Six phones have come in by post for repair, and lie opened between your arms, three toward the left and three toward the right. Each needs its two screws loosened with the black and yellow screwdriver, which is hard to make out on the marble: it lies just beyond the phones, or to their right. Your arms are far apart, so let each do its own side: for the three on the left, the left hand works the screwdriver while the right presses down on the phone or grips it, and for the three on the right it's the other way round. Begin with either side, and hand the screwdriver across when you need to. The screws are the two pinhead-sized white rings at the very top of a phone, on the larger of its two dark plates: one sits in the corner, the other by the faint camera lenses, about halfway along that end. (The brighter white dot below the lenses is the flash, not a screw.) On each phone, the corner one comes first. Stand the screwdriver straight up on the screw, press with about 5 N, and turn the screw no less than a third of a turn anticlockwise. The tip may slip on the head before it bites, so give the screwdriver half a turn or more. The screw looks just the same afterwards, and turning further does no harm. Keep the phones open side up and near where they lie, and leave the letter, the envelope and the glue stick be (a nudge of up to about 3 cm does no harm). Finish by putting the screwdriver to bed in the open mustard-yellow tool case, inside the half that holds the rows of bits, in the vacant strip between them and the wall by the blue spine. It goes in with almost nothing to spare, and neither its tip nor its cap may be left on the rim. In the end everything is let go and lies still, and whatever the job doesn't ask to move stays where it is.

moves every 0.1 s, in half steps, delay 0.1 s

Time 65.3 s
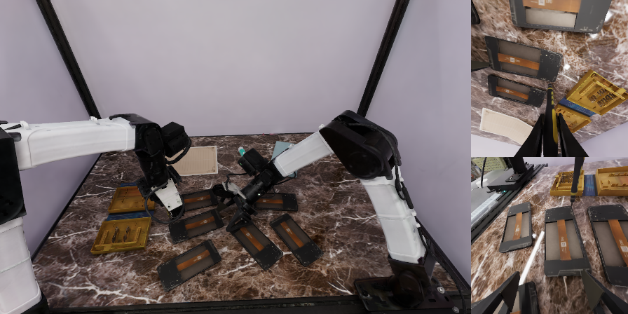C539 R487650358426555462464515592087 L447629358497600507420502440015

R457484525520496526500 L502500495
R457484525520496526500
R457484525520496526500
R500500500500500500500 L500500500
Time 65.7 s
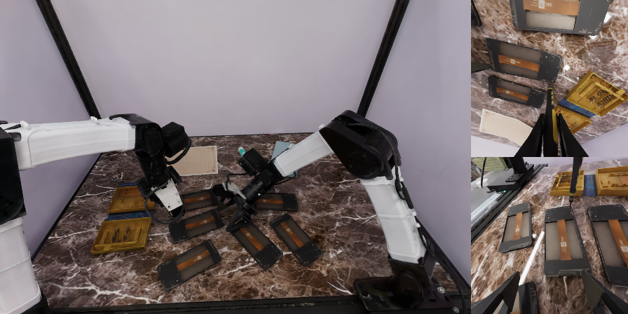C539 R487650358426555462464515592087 L447629357498600506420501440015

hold
hold
R496498502
R496498502
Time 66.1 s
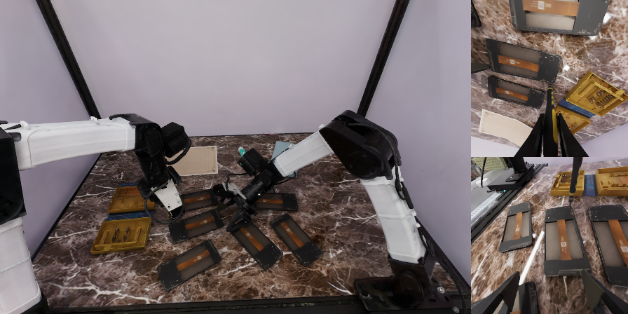C539 R487650358426555462464514592087 L447629357497600505420501440015

R496498502
R496498502
R496498502
R496498502
R481484512507500510500
R468470521514498518500
R459460526518498522500
R450452530521496527500
R449452531523496531500
R444454531524494533500
R446460530523494531500
R446466530523494531500
R449468527520494530500
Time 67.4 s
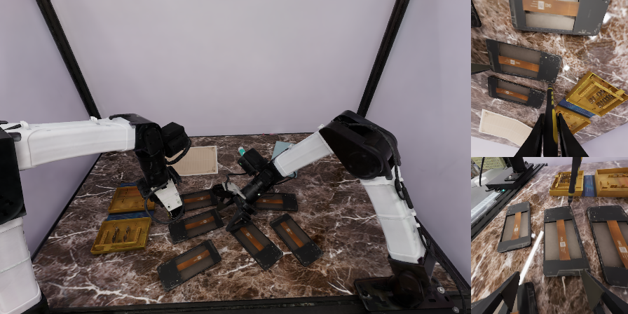C539 R487650358425555463464513592087 L447629357497600505420501440015

R451472523519494528500
R454478520516494526500
R457480518515494524500
R457480518515494524500
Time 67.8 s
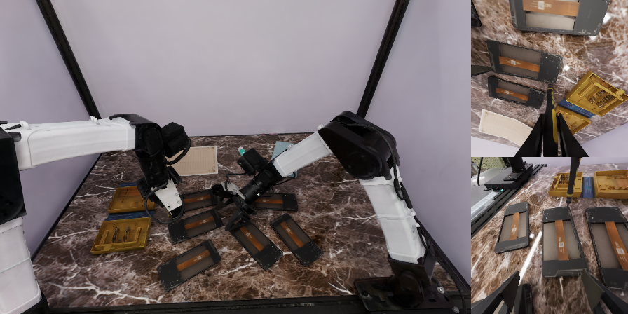C539 R486650359425555464464512592087 L447629357497600505420501440015

R457478518515494524500
R457478518515494524500
R457478518515494524500
R457478518515494524500
R457478518515494524500
R457478518515494524500
R457478518515494524500
R457478518515494524500
R457478518515494524500
R457478518515494524500
R457478518515494524500
R457478518515494524500
R500500500500500500500
hold
hold
hold
R496498502
R496498502
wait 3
R480454517512500514500
R462410535525500526500
R447388546535498538500
R431366554545494551500
R426358548541490557500
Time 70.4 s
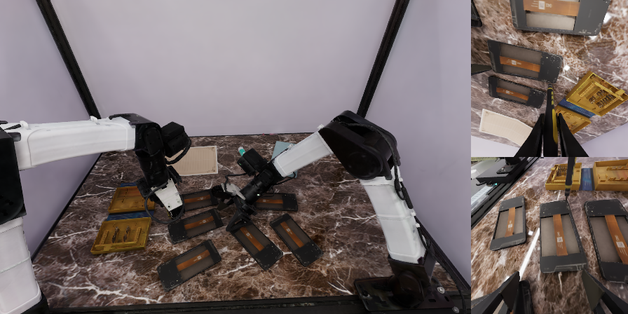C539 R487652360427559467467511594087 L447629357498600506420501440015

R429358541537488558500
R436366533532488553500
R435372527533484555500
R432374526535482558500
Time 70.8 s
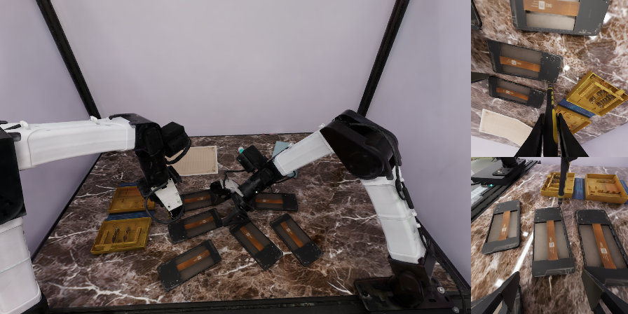C539 R484649363424558471467504594087 L447629357498600506420501440015

R434384521533480555500
R439396513529480552500
R449418506523480544500
R454434502519480540500
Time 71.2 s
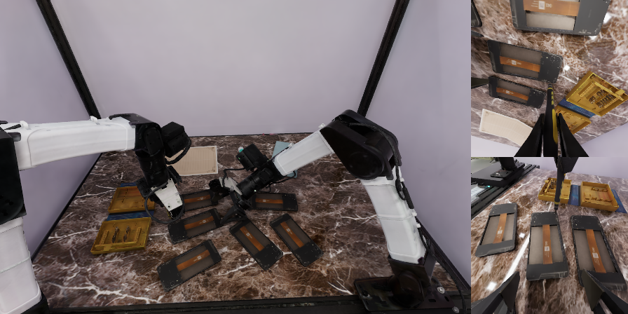C539 R482648364421555473467498594087 L447629357498600506420501440015

R457438500516480539500
R459450499511480535500
R461452498510480533500
R460450496510480533500
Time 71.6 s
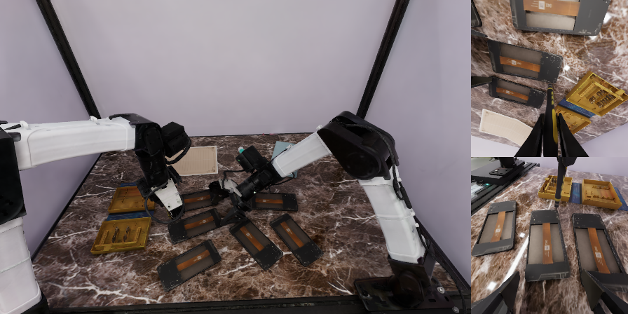C539 R483650364422556472466499594087 L447629357498600506420501440015

R459444499510482533500
R457440500511482535500
R455436501511482535500
R459442499509482534500
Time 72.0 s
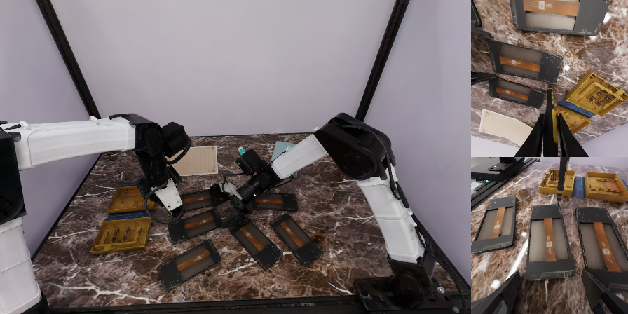C539 R483653363423557471466502594087 L447629357498600506420501440015

R462446497507482530500
R465450493504482529500
R465450493506482529500
R465450493507482530500
R465450493507482530500
